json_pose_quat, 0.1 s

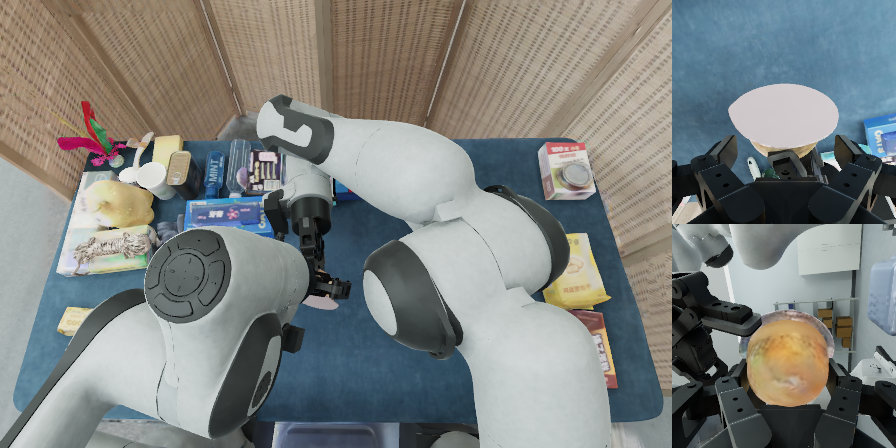R 292 49 251, -97 -18 16, -14 -10 -98, 63. L 292 54 279, 25 -17 -95, 19 97 -13, 85. Camera 152 -11 852, 39 5 -92, 9 -100 -2
{"right": {"position": [0.292, 0.049, 0.251], "rotation": [0.465, -0.431, -0.484, 0.603], "gripper": 0.063}, "left": {"position": [0.292, 0.054, 0.279], "rotation": [0.132, 0.085, 0.985, -0.075], "gripper": 0.085}}

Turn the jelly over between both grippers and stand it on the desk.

{"right": {"gripper": 0.050}, "left": {"position": [0.298, 0.050, 0.254], "rotation": [0.130, 0.094, 0.984, -0.074]}}
